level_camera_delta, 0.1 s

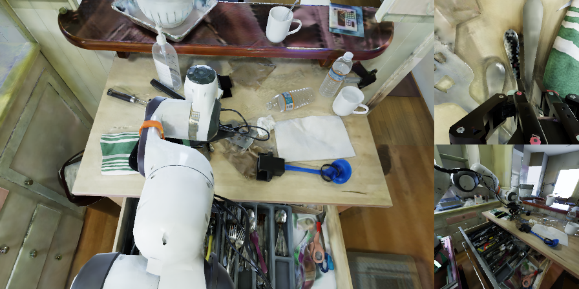R -48 779 448, -5 100 8, -96 -2 -29, 21. Camera 802, 1 89 46, 100 -1 0

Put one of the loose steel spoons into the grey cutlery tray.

R500502505502500498479
